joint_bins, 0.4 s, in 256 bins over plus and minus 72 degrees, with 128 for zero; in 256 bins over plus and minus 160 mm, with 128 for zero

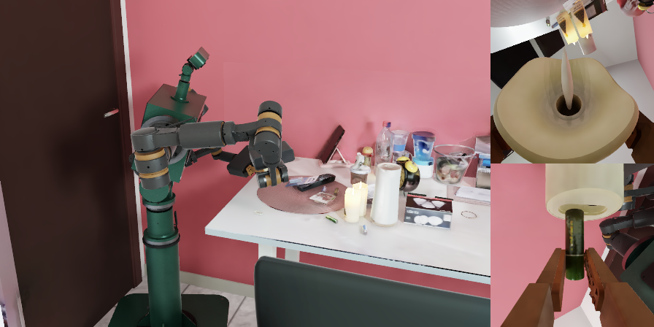R joints 25 79 122 100 69 61 -2, 398 32 213, -22 98 4, -96 -20 -21, 13. L joints -57 -129 141 -149 -19 58 -85, 403 94 109, 72 -69 9, 59 67 44, 52. Base. Camera 377 -1812 812, -3 94 -34, 100 3 0

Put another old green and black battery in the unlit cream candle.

127 128 128 128 128 128 128 32 128 128 128 128 128 128 128 39 128 128 128
